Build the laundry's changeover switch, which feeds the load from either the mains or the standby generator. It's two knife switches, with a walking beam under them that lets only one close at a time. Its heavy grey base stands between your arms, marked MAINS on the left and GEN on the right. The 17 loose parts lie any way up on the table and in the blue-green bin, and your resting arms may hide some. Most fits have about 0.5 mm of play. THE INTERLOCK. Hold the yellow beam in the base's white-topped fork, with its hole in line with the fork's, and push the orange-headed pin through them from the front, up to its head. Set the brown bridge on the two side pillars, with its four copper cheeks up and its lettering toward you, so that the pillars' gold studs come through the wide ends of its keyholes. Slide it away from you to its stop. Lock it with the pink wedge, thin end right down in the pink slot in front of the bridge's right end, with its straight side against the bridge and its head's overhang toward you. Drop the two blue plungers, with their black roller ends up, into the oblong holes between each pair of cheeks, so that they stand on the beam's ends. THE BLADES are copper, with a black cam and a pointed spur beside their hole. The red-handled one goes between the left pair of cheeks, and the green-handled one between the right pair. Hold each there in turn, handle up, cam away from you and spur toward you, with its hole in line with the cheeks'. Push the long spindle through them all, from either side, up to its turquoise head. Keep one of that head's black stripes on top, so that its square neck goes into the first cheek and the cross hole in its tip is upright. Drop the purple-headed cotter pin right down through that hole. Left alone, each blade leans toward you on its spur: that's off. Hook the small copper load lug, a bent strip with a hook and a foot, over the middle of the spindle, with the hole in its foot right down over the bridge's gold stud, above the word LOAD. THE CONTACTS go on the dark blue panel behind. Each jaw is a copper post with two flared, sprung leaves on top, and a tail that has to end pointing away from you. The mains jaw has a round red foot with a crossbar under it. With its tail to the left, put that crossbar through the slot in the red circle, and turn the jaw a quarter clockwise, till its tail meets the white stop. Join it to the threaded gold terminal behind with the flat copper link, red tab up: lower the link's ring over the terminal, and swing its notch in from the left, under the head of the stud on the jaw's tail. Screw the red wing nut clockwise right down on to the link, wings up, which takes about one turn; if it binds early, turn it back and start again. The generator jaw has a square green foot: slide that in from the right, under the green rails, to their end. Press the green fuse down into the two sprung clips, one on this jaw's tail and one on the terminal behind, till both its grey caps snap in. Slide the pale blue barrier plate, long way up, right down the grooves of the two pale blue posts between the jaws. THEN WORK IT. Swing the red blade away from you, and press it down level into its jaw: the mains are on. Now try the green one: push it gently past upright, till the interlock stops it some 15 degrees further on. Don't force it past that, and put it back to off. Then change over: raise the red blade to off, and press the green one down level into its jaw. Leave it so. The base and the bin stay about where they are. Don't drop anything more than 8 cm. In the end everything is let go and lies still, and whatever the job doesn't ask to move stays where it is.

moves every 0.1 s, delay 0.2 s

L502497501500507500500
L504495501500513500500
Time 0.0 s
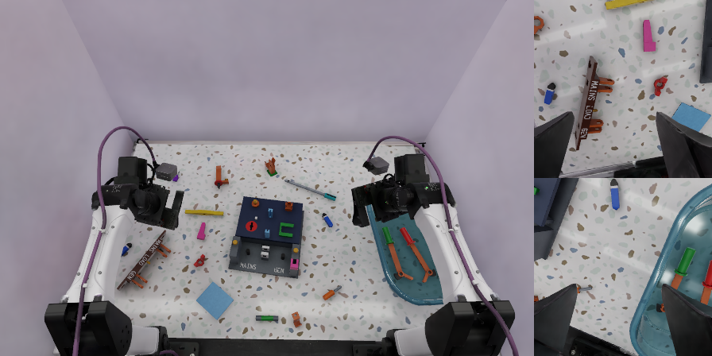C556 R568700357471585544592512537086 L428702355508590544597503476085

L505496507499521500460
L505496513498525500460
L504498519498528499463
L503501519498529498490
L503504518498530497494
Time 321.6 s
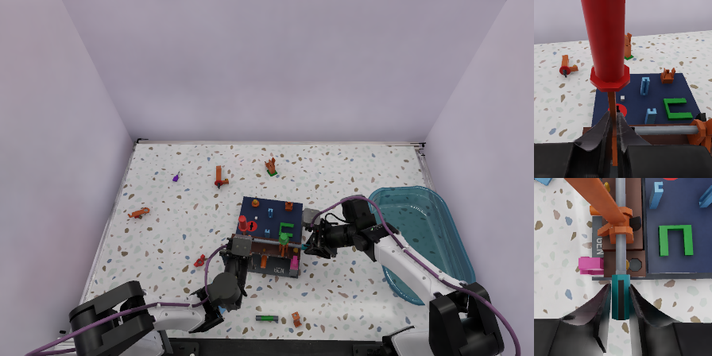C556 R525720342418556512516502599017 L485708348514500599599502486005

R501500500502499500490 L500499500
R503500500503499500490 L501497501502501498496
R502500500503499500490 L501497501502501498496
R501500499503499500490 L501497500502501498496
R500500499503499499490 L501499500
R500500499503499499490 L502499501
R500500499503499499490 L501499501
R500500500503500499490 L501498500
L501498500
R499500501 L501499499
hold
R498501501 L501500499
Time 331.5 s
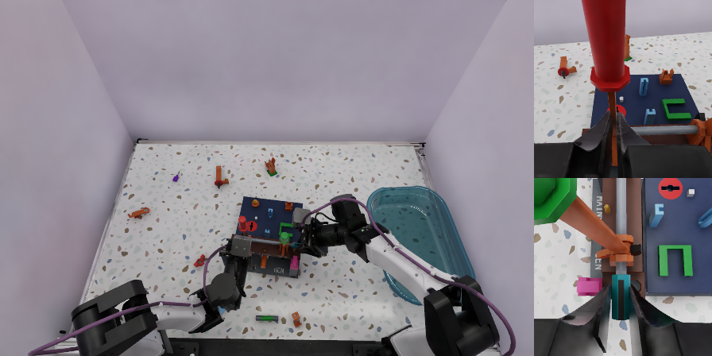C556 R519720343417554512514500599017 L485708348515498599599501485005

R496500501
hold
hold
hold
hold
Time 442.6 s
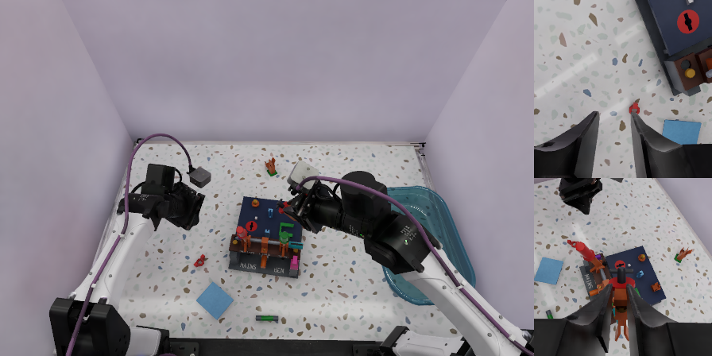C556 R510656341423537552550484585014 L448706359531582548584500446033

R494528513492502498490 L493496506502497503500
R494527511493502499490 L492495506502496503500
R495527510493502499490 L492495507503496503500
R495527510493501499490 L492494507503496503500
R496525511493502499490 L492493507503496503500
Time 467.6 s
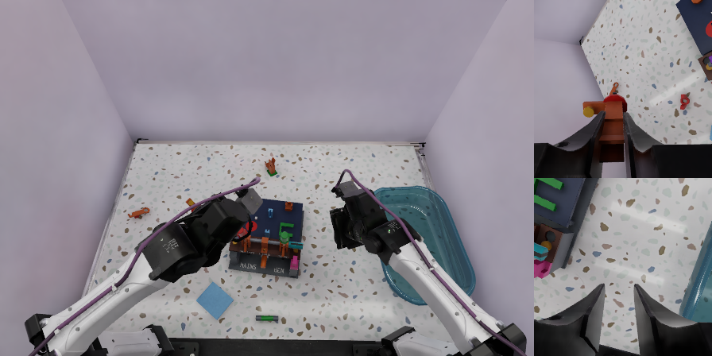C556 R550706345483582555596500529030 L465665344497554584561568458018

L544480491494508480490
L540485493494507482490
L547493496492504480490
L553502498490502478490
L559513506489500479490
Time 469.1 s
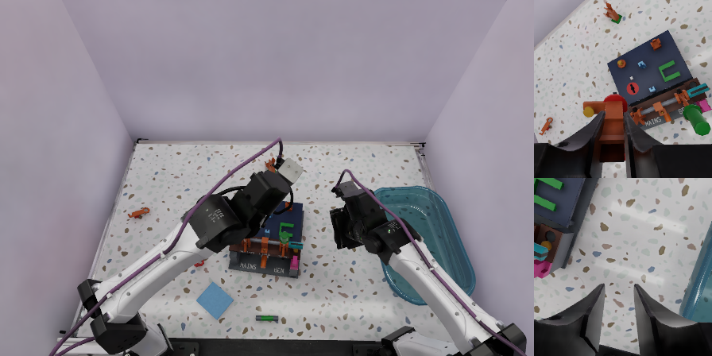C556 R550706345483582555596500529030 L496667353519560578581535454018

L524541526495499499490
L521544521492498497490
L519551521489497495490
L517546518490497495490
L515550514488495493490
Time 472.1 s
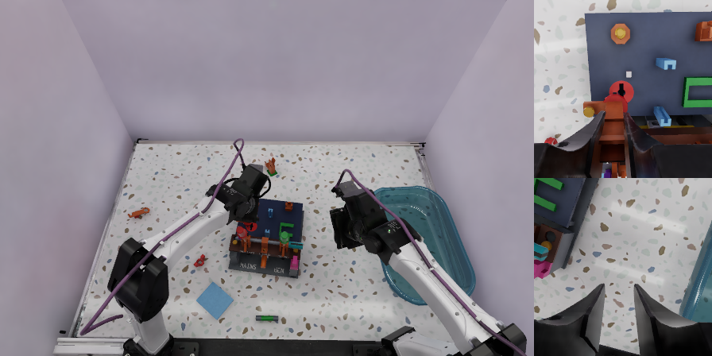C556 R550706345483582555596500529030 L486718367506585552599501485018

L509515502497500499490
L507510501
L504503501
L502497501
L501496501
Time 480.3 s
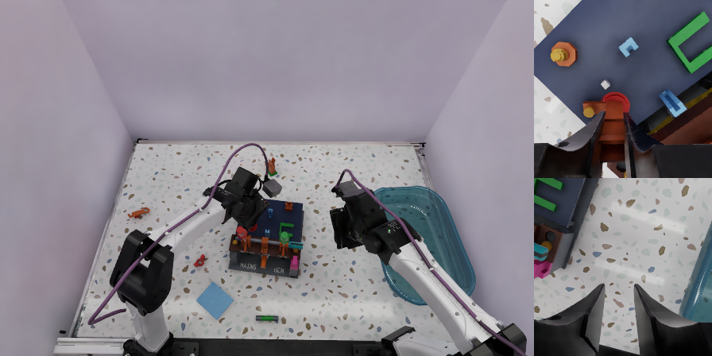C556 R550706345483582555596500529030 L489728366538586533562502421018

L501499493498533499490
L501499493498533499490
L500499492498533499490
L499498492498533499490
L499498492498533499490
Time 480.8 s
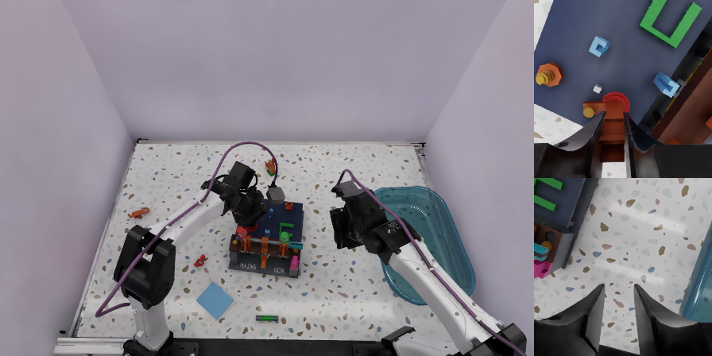C556 R550706345483582555596500529030 L490728366546587517531502405018

L498498492498532499490
L497498492498532499490
L498499495499530499490
L498500498499529499490
L498500498500521498490
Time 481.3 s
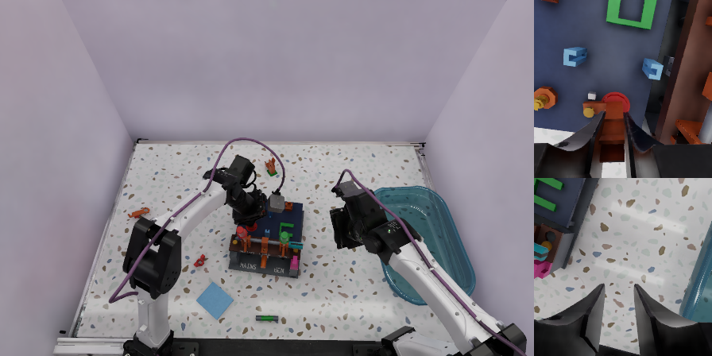C556 R550706345483582555596500529030 L490728365548587499496500400018

L498500499500514498490
L498500499501509498490
L500500500500500500490
hold
hold
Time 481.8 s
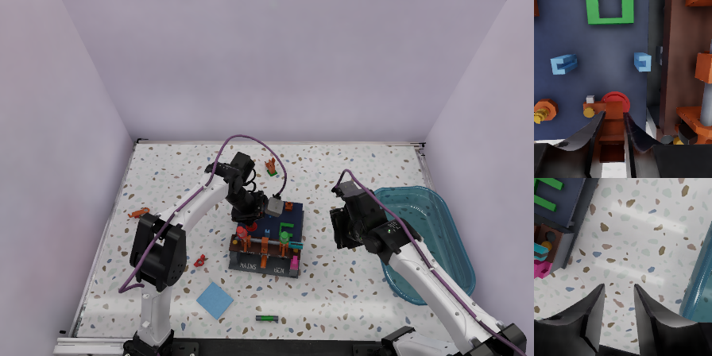C556 R550706345483582555596500529030 L489728365548587491484499401018

hold
L499500501500500500528
L499500501500500500528
L499500500500500500526
L501497497
L501494496
L501495495
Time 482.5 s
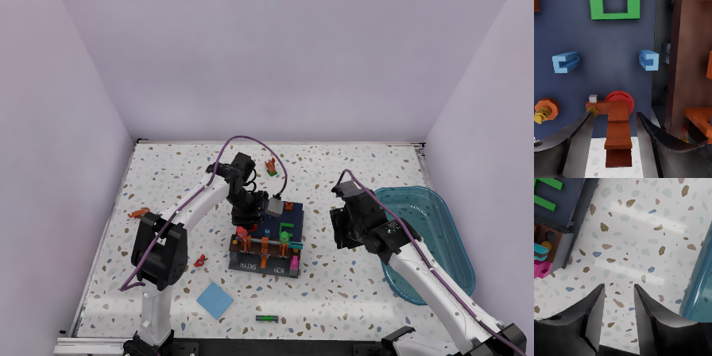C556 R550706345483582555596500529030 L489729366547588493484500401045

L502495495
L501491495
L500487494
L497480494
L496472496501501498500
L492462498502500498500
L489453501503500498500
L477456510505496499500
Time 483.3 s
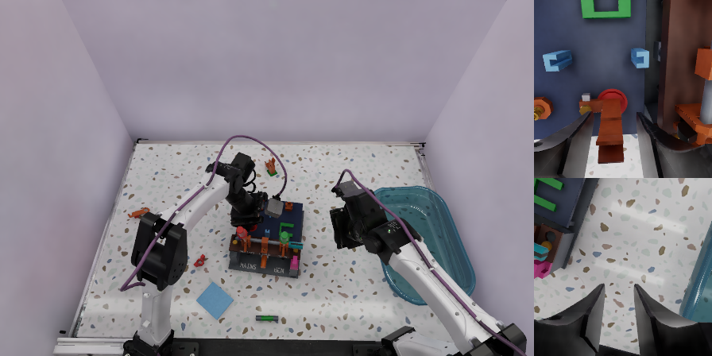C556 R550706345483582555596500529030 L488727364546588490484497401045

L467463518505493501500
L464474518504491502500
L460483520503490504500
L458490520503490505500
L455493521502489506500
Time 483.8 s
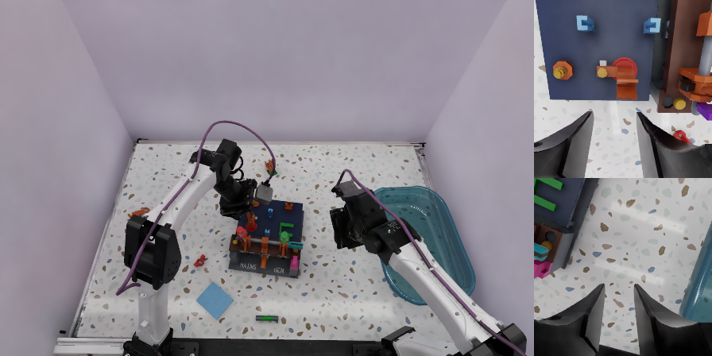C556 R550706345483582555596500529030 L479718370547588497492500400045

L463495517502491505500
L461497517502491506500
L460502515500490506500
L454503517500489507500
L460503516500490506500
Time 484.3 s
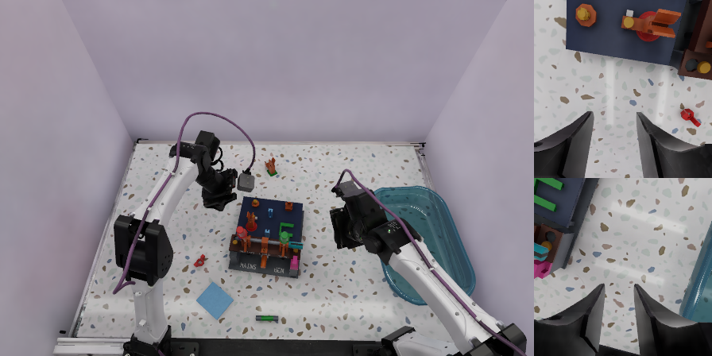C556 R550706345483582555596500529030 L465716376543590504504502400045

L459505514499490507500
L459505511499490507500
L453504512499489507500
L458504510499490506500
L457503509499489506500
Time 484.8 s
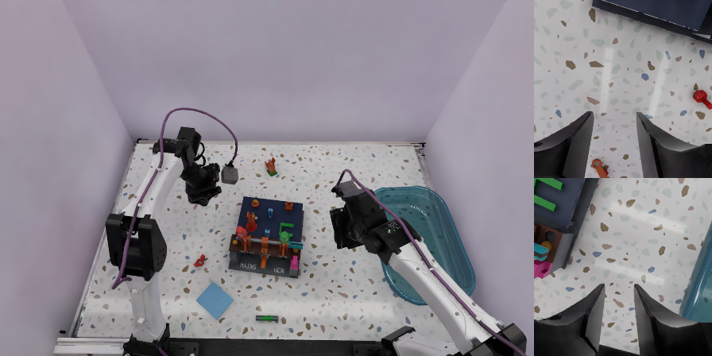C556 R550706345483582555596500529030 L451717381537592509517503401045

L457504507498490506500
L453504506498489507500
L458504506498490506500
L456504503498489506500
L456504502498489506500
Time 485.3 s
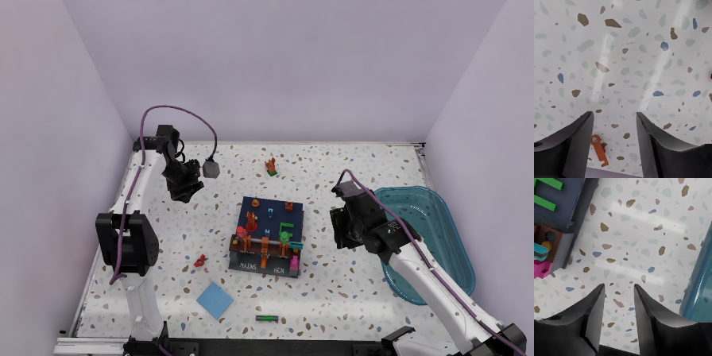C556 R550706345483582555596500529030 L435718384531594513530504405045

L451504501497488507500
L458503501498490506500
L457503499497489506500
L457504496497489506500
L451504496496488506500
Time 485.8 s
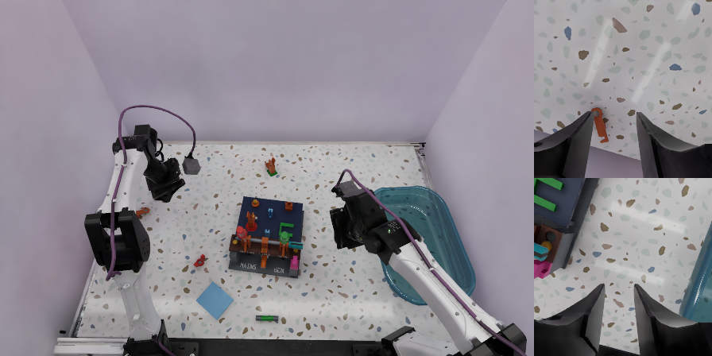C556 R550706345483582555596500529030 L420719385525596515540504409045

L457504496497489506500
L456504494496489506500
L457504491496489506500
L452503490496488506500
L458503491497489505500
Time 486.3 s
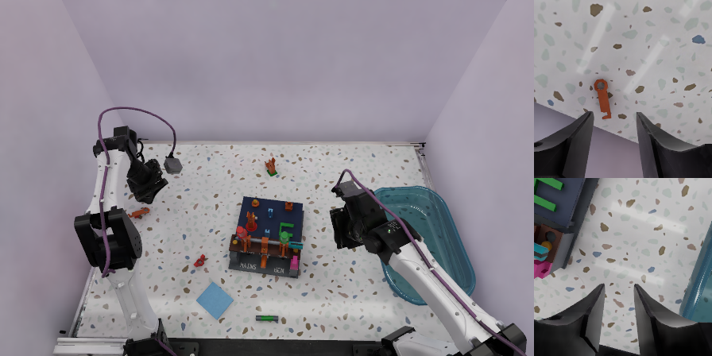C556 R550706345483582555596500529030 L406720384519597516550504414045

L457507491497488505500
L460509492497489505500
L461511494498489504500
L469518496498491503500
L478520499498493503500
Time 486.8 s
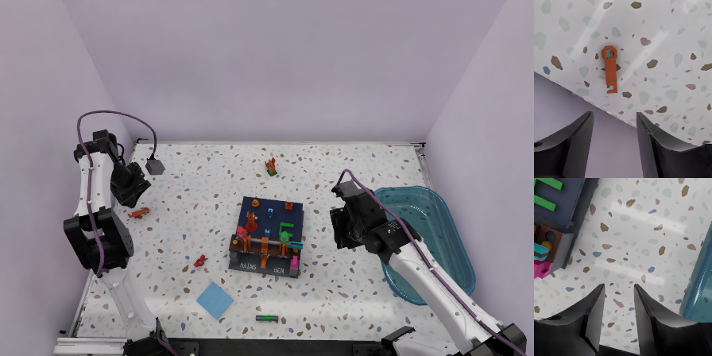C556 R550706345483582555596500529030 L392722380513598515560504420045

L488521501498496502500
L493523500497497502500
L495520499497497501500
L496517498497497501500
L496515498497497501500
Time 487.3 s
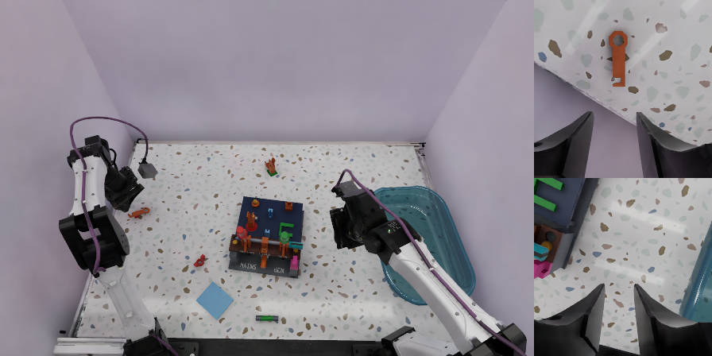C556 R550706345483582555596500529030 L387727380512598515563504422045

L497516498497497501500
L497518497496497501500
L497519496496497501500
L497517496496497501500
L497514497497497501500
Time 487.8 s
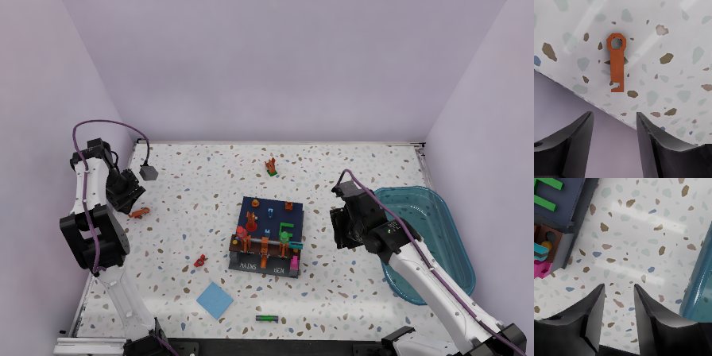C556 R550706345483582555596500529030 L387730380513598514563503422045

L497511498498497501500
L497509498498497502500
L497509497498497501500
L497507498498497501500
L496506498498497501500
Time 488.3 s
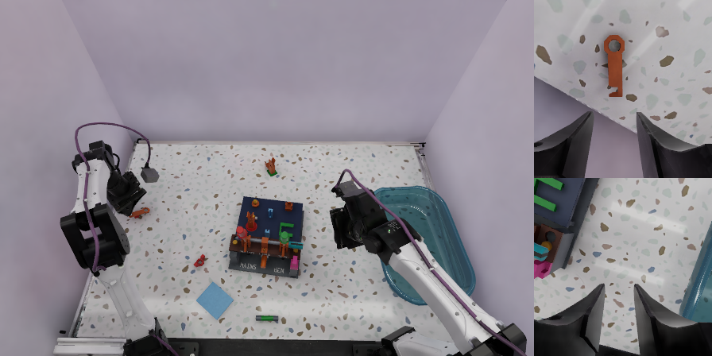C556 R550706345483582555596500529030 L387732380513598513563502422045

L497505498498498501500
L497505498
L498503499
L499502499
hold
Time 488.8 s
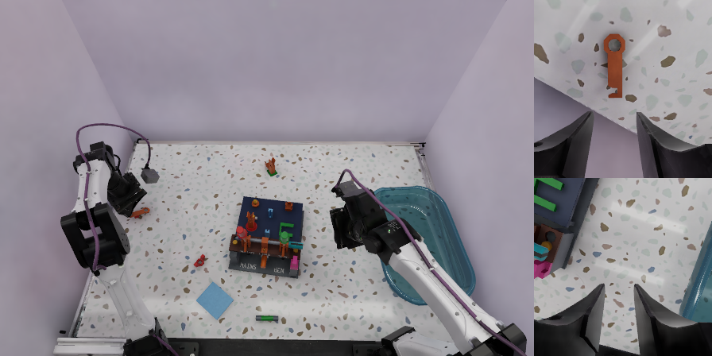C556 R550706345483582555596500529030 L387733379512599512565501424045

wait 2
L500507500
L501513501
L501516501
L501513503
L501511504
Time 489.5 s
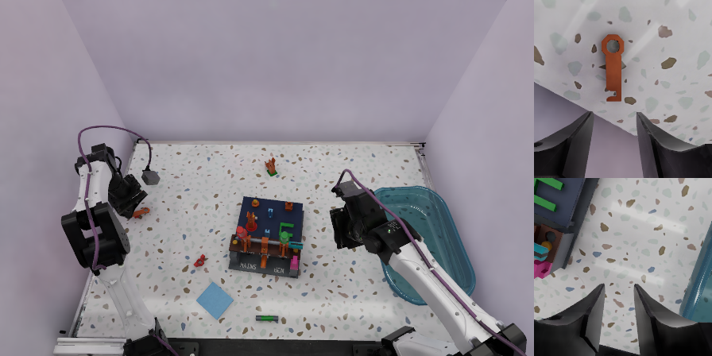C556 R550706345483582555596500529030 L387736378512599510565500424045

L501509505
L502510504
L502510504
L502508503
L503507503
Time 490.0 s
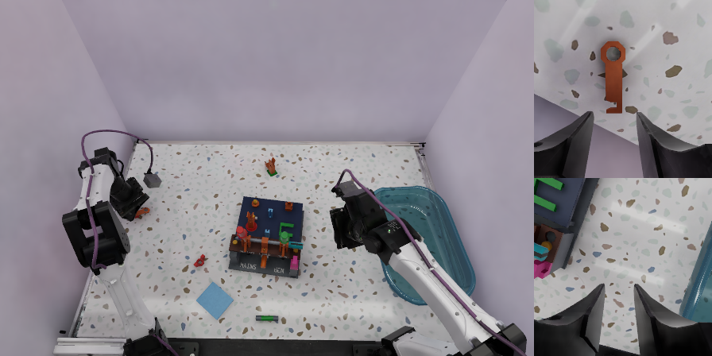C556 R550706345483582555596500529030 L387740379512599511565501424045

L503506503
L503505503
L502503503
L502502502
L502501502
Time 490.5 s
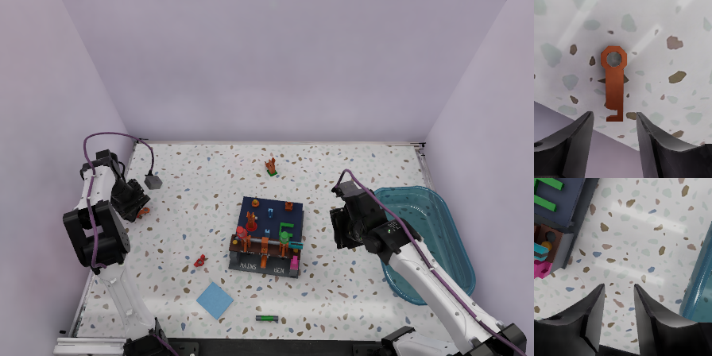C556 R550706345483582555596500529030 L387742379511599511565501424045

L503500502
L503500501
L502500501
L502500501
L502500501
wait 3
L500500500500500500460
L500500500500499500460
L500500500500499500467
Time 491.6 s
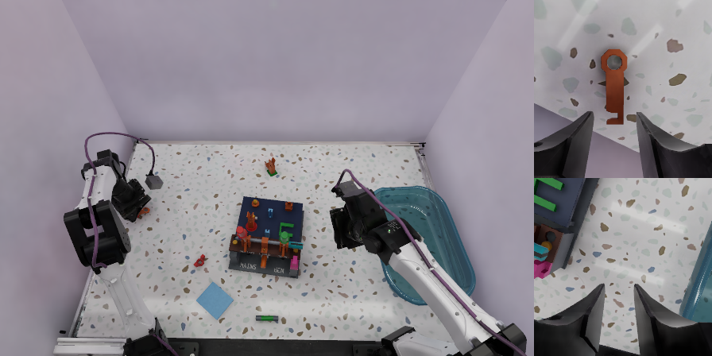C556 R550706345483582555596500529030 L387742380511599511565501424033

L500500500500500500484
L500500500500500500484
L500500500500500500484
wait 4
R498499492495501504500 L500496500
R495499484490502508500 L500492499
R495499479484505511500 L500485499501500501490
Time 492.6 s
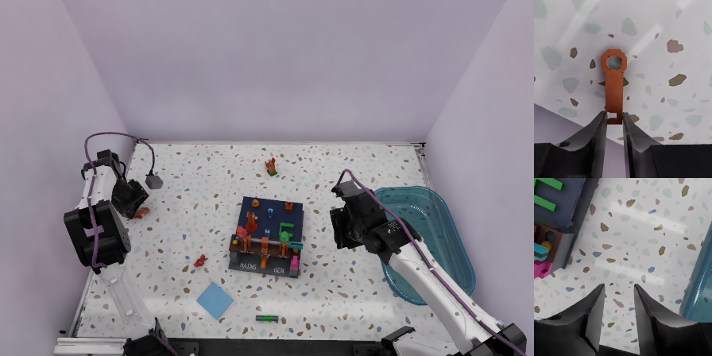C556 R550706345483582555596501529030 L387742380511599511565501424017

R495498478481509513500 L500477499
R496499478478511513500 L503469506505502502490
R495501476476512513500 L505462515509504503490
R495501476476511512500 L516459524514508504490
R495500477477511511500 L524455532518512505490
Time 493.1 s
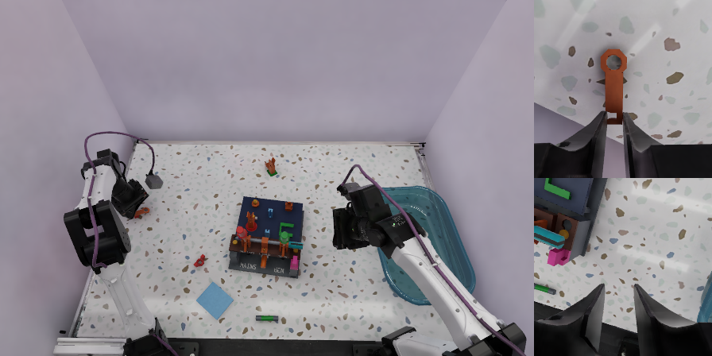C556 R548705340475587542596518519030 L388741380512599511565501424017

R495499479480509509500 L525455533520512505490
R495498481481509509500 L528455532521514504490
R495498482482509509500 L530459530520514504490
R495498483482510509500 L530461529520515503490
R495499484482510508500 L534460530521516503490
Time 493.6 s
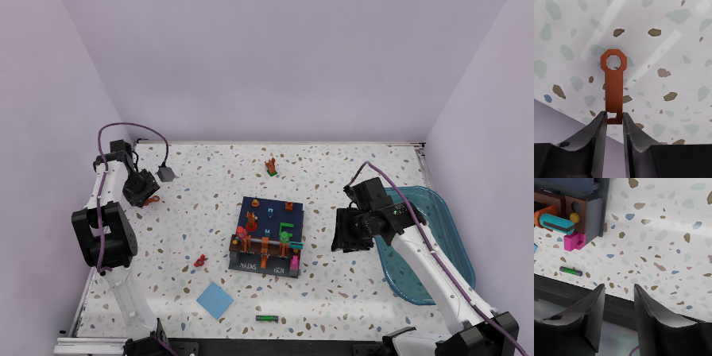C556 R547706336469591526595531503030 L398734388510597523555514418017

R495498484482510509500 L537457529522516503490
R495498485482510508500 L537455529522516502490
R495498485482510509500 L538452528523516502490
R494497485482510509500 L539452527523516501490
R494497485482510509500 L539453524523516501490
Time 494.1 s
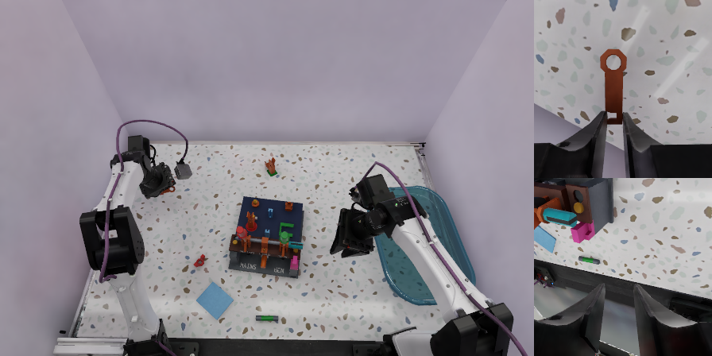C556 R546706333463592515591539486030 L412728396512593536540528413016

R494496486482510508500 L541451523523516501490
R493495487481510508500 L542450522523516501490
R493495487481510509500 L542449521523516501490
R493495488481511509500 L543449519524517500490
R494494487481511509500 L543448516524516500490
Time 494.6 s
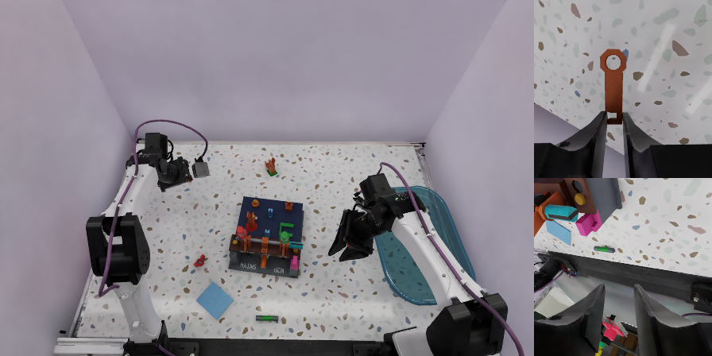C556 R544706331457590504585543469030 L428721401518586547525543413016

R494494487481511509500 L544447515524516499490
R494495488485508507500 L532452514520512499490
R494495489484508507500 L533451512521513499490
R494496488483508507500 L533451509521513499490
R495496488481510508500 L540448506522515498490
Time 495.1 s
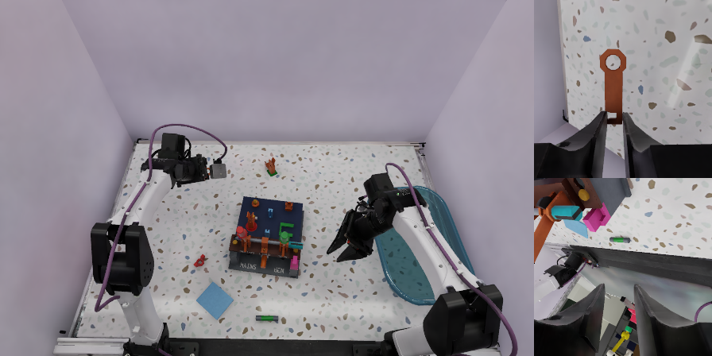C556 R543705331450586499577544455030 L442714403527578556512555417016

R496496489484508506500 L533450507520512498490
R495496489484508506500 L536447506521513497490
R494497488482508507500 L535447503522513497490
R494497489480510508500 L540446500523514498490
R495498489482509507500 L534449501521512498490
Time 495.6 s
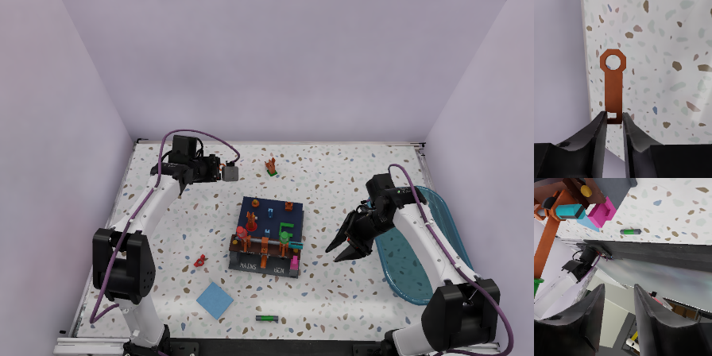C556 R542705331444583494570543443030 L454708403535571561503565424016

R494503489484508505500 L536445500522513497490
R492509489485506504500 L534444499522513496490
R491515490485506504500 L538443495523514496490
R492514492487505503500 L532446496521512496490
R491512491489504503500 L534444493522512496490
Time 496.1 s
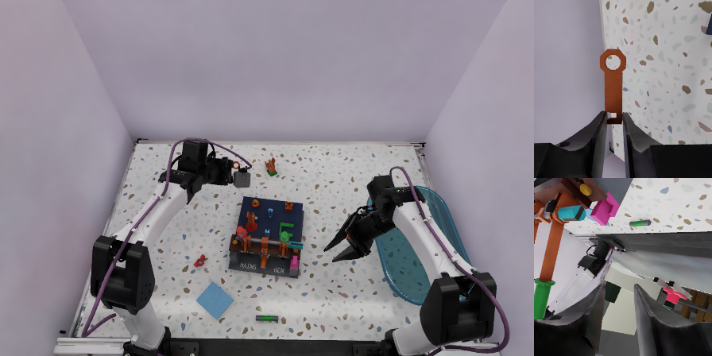C556 R541707330440579489563538432030 L467701401544563565494574433016

R490510489490502502500 L534444491522512495490
R488511486490500502500 L537442488523513495490
R489509486491500502500 L531445490521512495490
R492507487492500502500 L531442488522512494490
R495503488493500502500 L530442486522512494490
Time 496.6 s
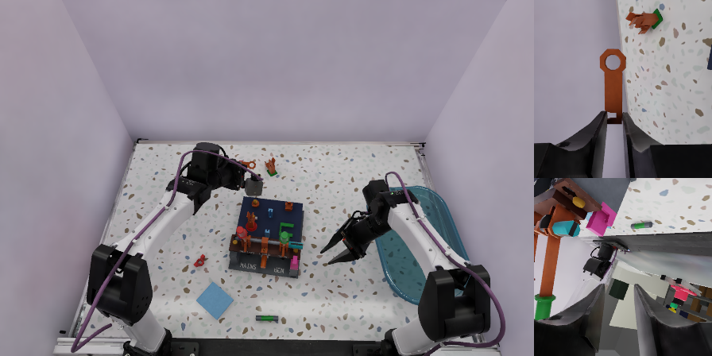C556 R538711330440579487561535429030 L480694396554553565488582444016

R495502489493500502500 L534440481523513494490
R496501488493500502500 L530444484521512494490
R496501488493500502500 L530443482522512493490
R496501489494500502500 L529443482522512493490
R497500492495500501500 L533443477523513492490
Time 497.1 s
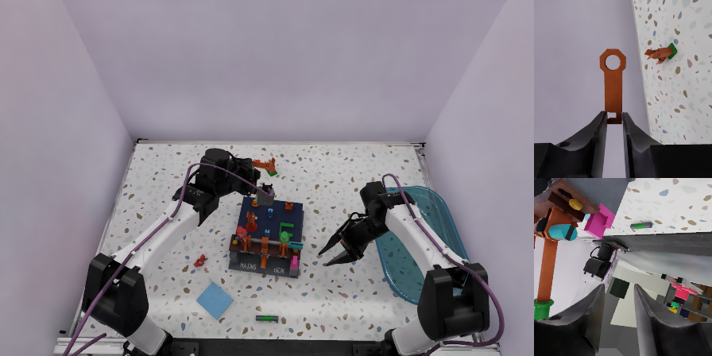C556 R538712330439578486561534428030 L491686391564543564484589456016

R499499495496500501500 L528445481521512493490
R500499496 L529445479521512492490
R501500497 L529444478521512491490
L533445474522514491490
L527448477520512491490
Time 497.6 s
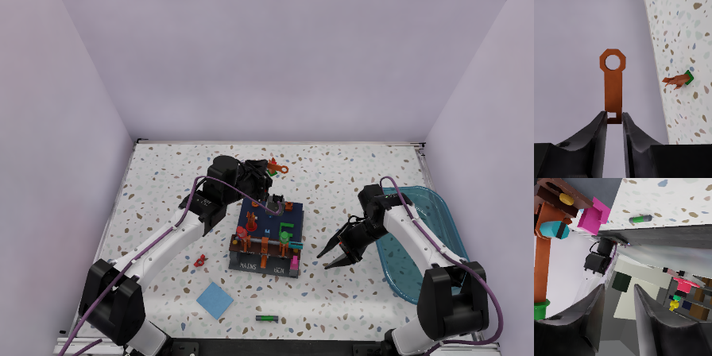C556 R537712328438576482560532427030 L502680384573533560483594469016

L526447475520512491490
L525446473521512490490
L529444468522513490490
L524447472520512490490
L522446470520512489490
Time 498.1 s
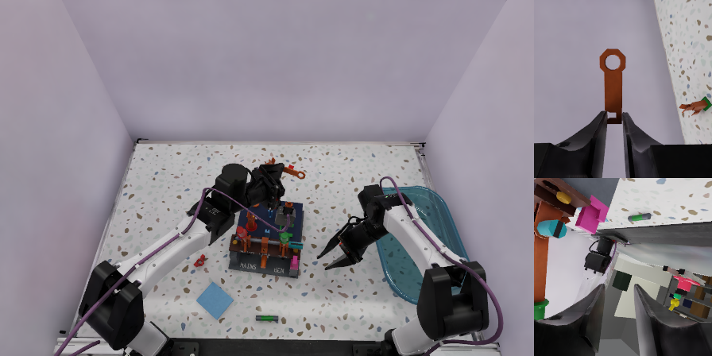C556 R537712327438576482560532427030 L515675376583523551484597482016

L520445469520511489490
L523445463521513488490
L519447467520511489490
L516446465520511488490
L514446464520511487490
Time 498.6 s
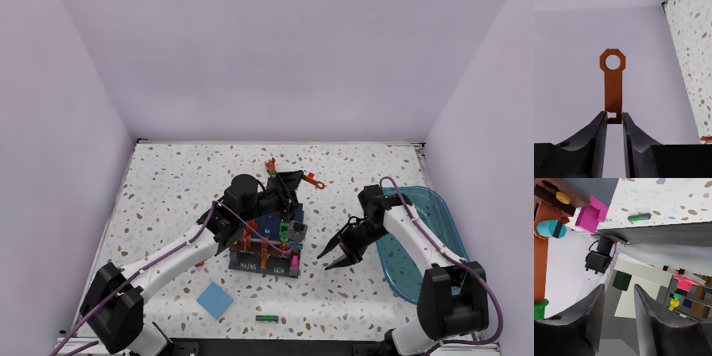C556 R537712327438576482560532427030 L526669365591513540488599494016

L516444458521512486490
L512447463519511487490
L510447462519511487490
L507446461519510486490
L509446454520511485490
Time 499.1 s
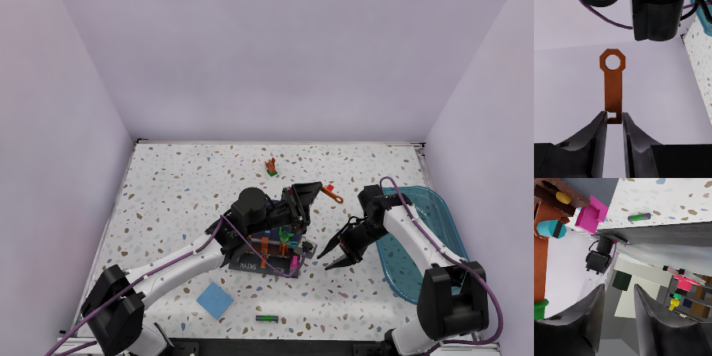C556 R537712327438576482560532427030 L535664354596503528495600505016

L506449459518510486490
L504448458518510486490
L501448459519510485490
L501447453519511484490
L499451458517509485490
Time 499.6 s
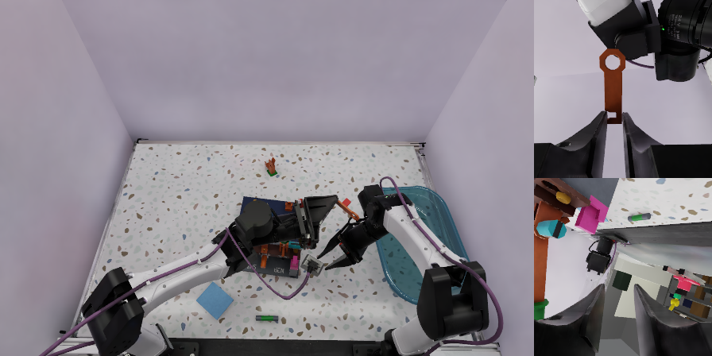C556 R537712327438576482560532427030 L541659342599494516503599516016

L497451456517509484490
L494450456517509483490
L494449450518510482490
L492452457516509484490
L489455456516508483490
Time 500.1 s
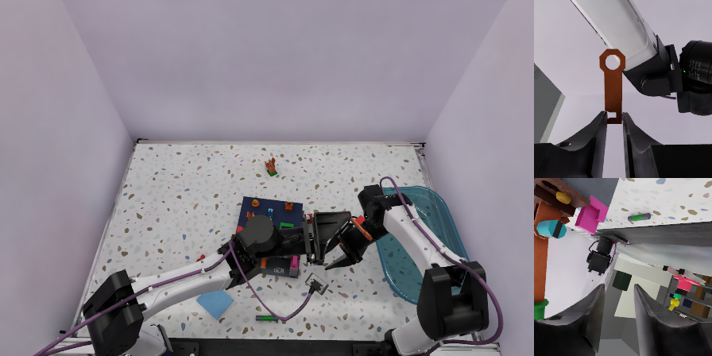C556 R537712327438576482560532427030 L546654327599485501515596524016

L487459455516508483490
L487463450516509483490
L488479458513507488490
L486494472510503492490
L485507484507499496490
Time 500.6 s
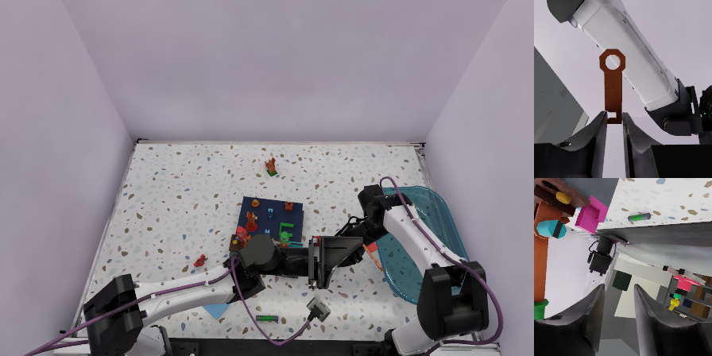C556 R537712327438576482560532427030 L548652311596478485526592530016

L487500491506498496490
L486500496505497497490
L485501501505496497490
L484513504504494500490
L486506505504494498490
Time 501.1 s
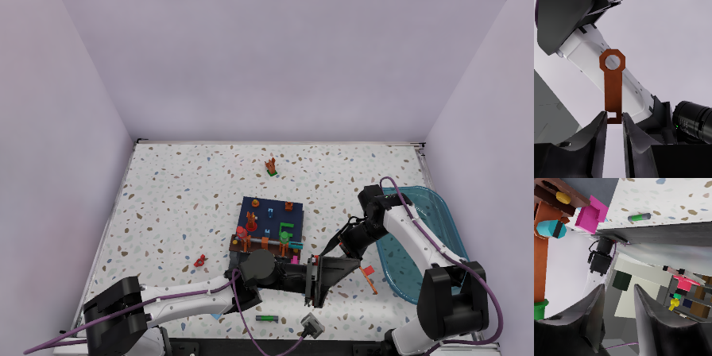C556 R537712327438576482560532427030 L547664307598485483519594530016

L486505506504494498490
L485506507505494499490
L484515507504494501490
L485508508504494499490
L484508509504494499490
